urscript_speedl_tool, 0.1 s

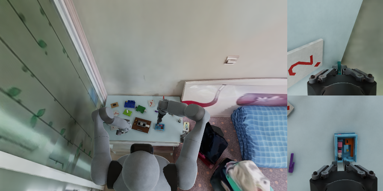R 110 1345 604, -16 98 -9, -16 -12 -98, 16. L -402 1380 631, -78 51 36, -61 -74 -27, 8. Camera 1396, -1 83 56, 100 2 0

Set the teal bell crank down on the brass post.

speedl(in_tool([0.054, 0.012, -0.043, 0.05, -0.45, -0.02]), a=5) # right
rq_move(94) # right
speedl(in_tool([-0.084, 0.087, -0.116, 0.14, 0.01, -0.16]), a=5) # left
rq_move(255) # left
